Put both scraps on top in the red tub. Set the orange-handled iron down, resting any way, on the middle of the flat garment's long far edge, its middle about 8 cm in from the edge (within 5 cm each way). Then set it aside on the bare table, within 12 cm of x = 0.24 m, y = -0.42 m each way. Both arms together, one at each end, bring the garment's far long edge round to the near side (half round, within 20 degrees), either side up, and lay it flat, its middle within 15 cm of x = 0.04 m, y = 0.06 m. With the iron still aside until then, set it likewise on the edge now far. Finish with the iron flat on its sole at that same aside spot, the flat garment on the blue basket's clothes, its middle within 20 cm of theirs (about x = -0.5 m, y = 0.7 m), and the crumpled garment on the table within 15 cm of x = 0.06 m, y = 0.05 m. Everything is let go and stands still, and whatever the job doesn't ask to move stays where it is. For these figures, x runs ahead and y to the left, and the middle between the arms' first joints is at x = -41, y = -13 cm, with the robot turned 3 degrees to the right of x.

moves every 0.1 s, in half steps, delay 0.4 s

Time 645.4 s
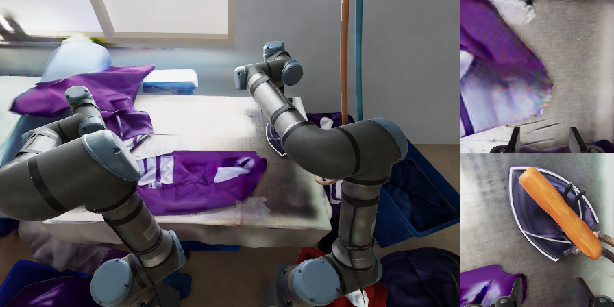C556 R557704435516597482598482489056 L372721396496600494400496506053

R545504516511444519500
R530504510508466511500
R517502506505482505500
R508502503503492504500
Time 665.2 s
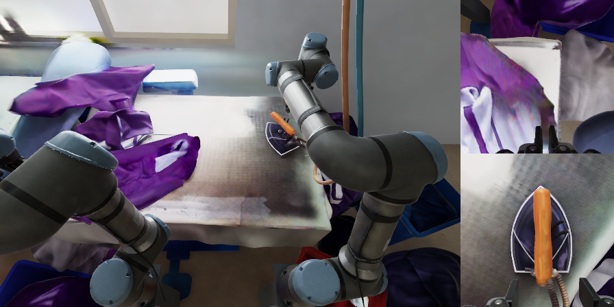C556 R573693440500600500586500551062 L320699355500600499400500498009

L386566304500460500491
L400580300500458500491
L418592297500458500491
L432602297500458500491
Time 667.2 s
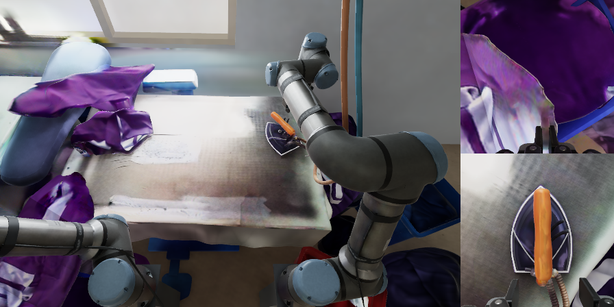C556 R573693441500600500586500551062 L276754240501600500432501426009

L504636304500482500491
L507638303500482500491
L510638305500482500491
L512640305500484500491
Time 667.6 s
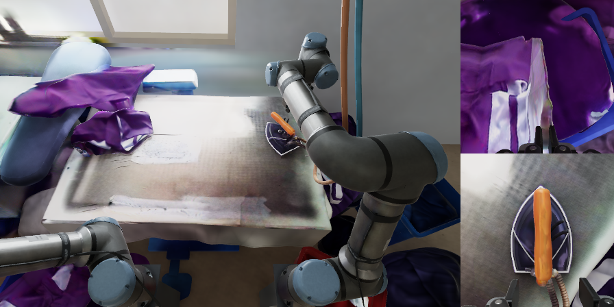C556 R573693441500600500586500551062 L275770216501600500441501419009

L514640306500484500491
L514640306500484500491
L515642310500484500491
L513644315500482500491
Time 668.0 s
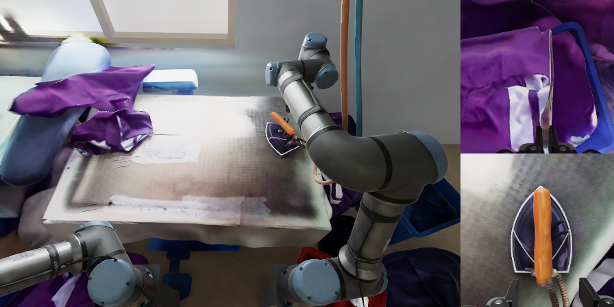C556 R573693441500600500586500551062 L275789190501600500449501414009

L513640341500486500491
L510638367500490500491
L509636400
L508634426500500500491
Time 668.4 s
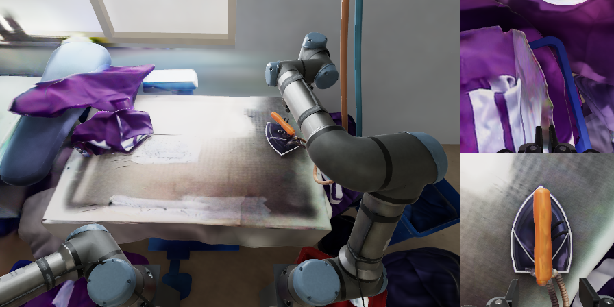C556 R573693441500600500586500551062 L277804170501600500454501411009

L507636447
L505636461
L504628469500504500491
L503622475
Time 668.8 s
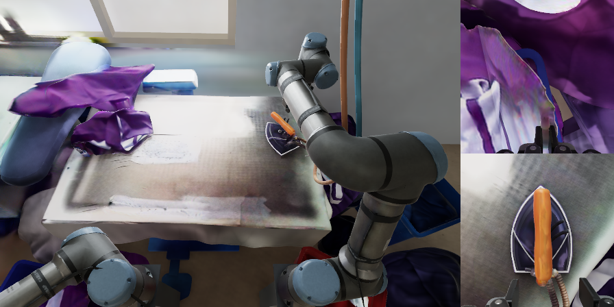C556 R573693441500600500586500551062 L278820153500600500458501409009

L504588483500504500540
L503560490500504500540
L503534494500502500540
L501516496500502500540
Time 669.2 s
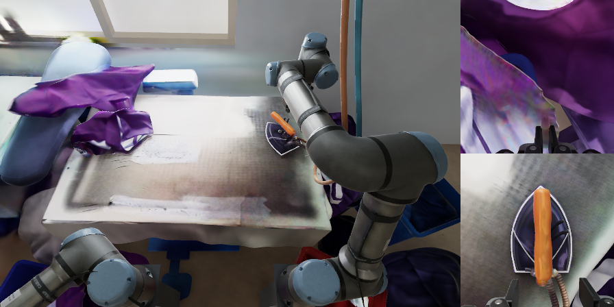C556 R573693441500600500586500551062 L278836147500600500457501410009

L502508498500500500534
L500504498500500500518
hold
hold
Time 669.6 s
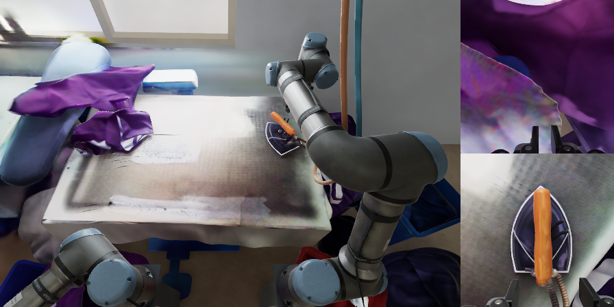C556 R573693441500600500586500551062 L278845146501600501456501410032

hold
hold
hold
hold
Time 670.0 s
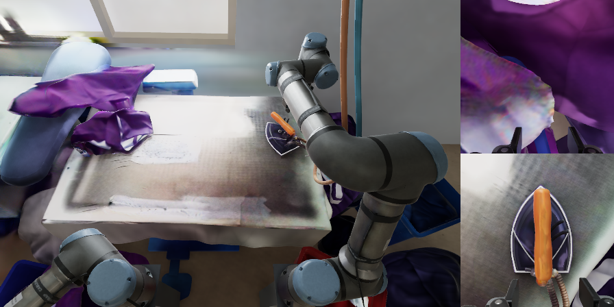C556 R573693441500600500586500551062 L278846146500600500456501410050

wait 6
L501472506
L504446512
L505396525498504500500
L507354537
L512322559498506500500
L516302576500508500500
L521298598500508500500
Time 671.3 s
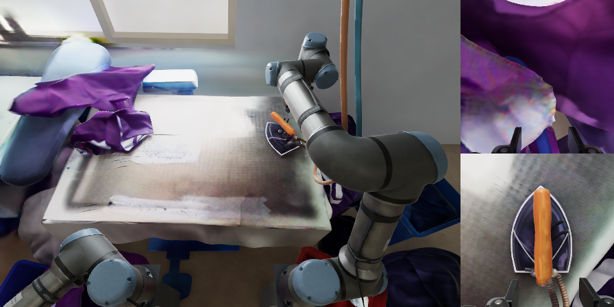C556 R573693441500600500586500551062 L279843146501600501456501410050

L524300616500508500500
L526308634500508500500
L528318648500506500500
L530326659500506500500
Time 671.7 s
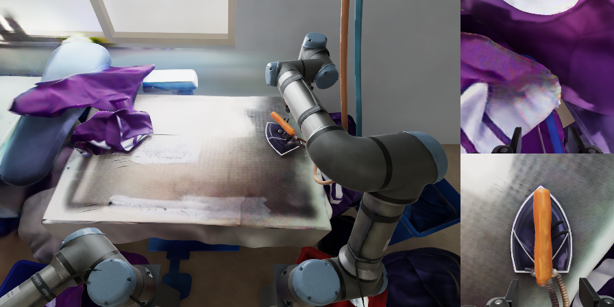C556 R573693441500600500586500551062 L280824153501600500454501411050

L533330667500506500500
L533334671500506502500
L534336673500506502500
L534338673500508500500
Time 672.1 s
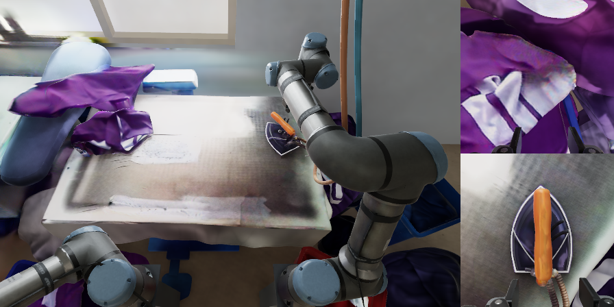C556 R573693441500600500586500551062 L283800168501600501451501413050

L534338673500508500500
L534338673500508500500
L534338673500506500500
L534338673500506500500
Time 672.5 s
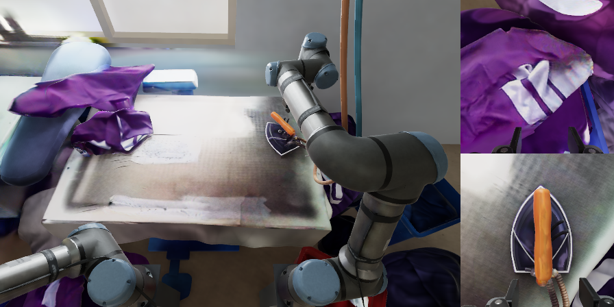C556 R573693441500600500586500551062 L287780188501600501449501414050

L534338675500506500500
L534338675500506500500
L536338675500506500500
L536340675500508500500
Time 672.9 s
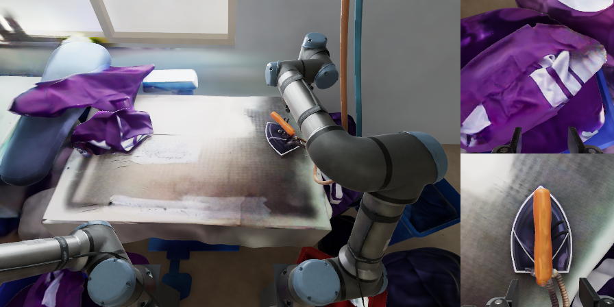C556 R573693441500600500586500551062 L291760208501600501447501415050

L536340675500508500500
L538344678500508500500
L539348682500508500500
L544356688500506500500
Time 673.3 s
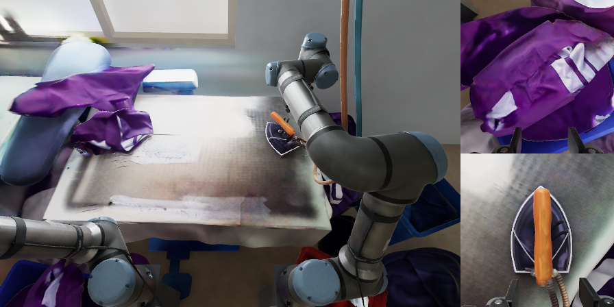C556 R573693441500600500586500551062 L294741229501600500445501417050

L544364692500506500500
L547372695500506500500
L550380701500508500500
L554392707500508500500
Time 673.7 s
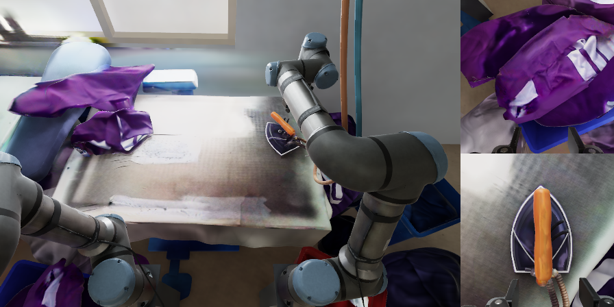C556 R573693441500600500586500551062 L299722250501600500442501419050

L557402710500508502500
L561414714500508502500
L564424717500506502500
L566436721500506500505
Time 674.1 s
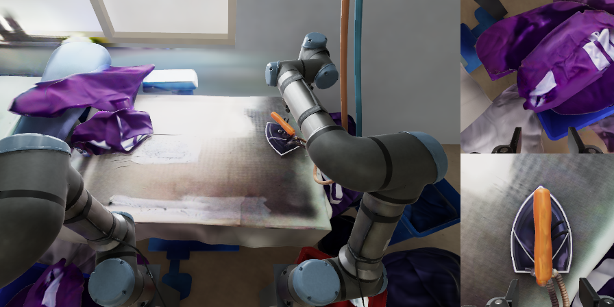C556 R573693441500600500586500551062 L304706274501600500440501420050

L569446723500506500505
L571460724500508500507
L573470726500508500507
L575482728500508500506
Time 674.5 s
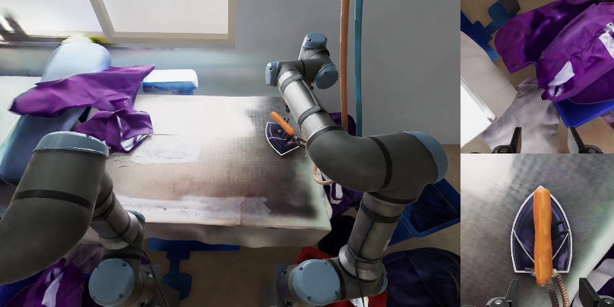C556 R573693441500600500586500551062 L311696299500600500437501422050

L577490728500506500500
L577498728500506500500
L579502727500506500500
L579506727500506500500
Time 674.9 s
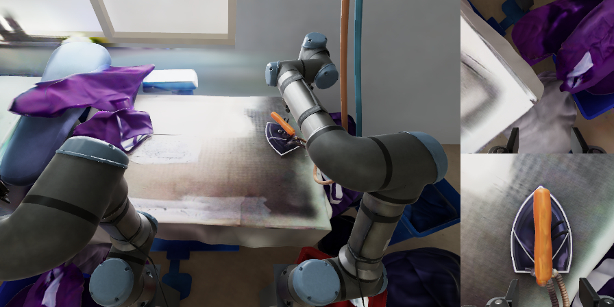C556 R573693441500600500586500551062 L320690330500600500435501424056

L579506727500508500500
L580508729500508500505
L580508729500508500505
L580508729500506500507
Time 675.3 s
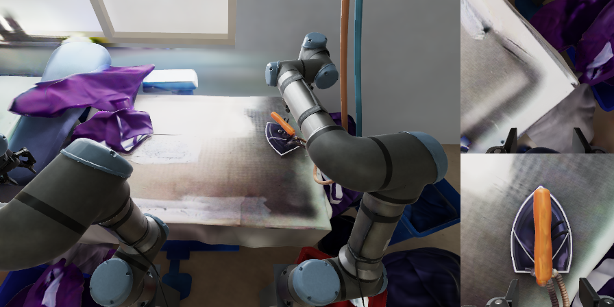C556 R573693441500600500586500551062 L328690353501600500433501426059

L580508729500506500507
L580510729500506500506
L580510729500506500500
L579510725500506500500
